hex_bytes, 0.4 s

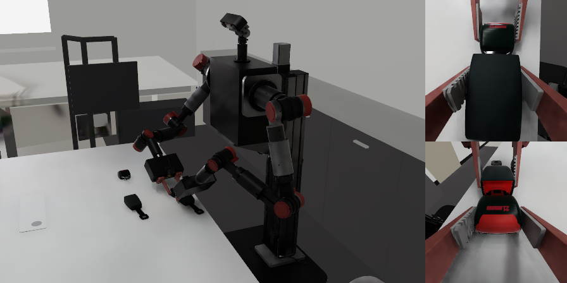R -152 835 1713, 45 57 -69, -84 0 -54, 50. L -114 834 1653, -41 71 58, 81 0 58, 50. Base. Camera 855, 0 34 94, 100 0 0

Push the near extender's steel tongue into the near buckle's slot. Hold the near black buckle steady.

83B80D84E7F8800806DD180980D8077FB7FB807E2E800800800
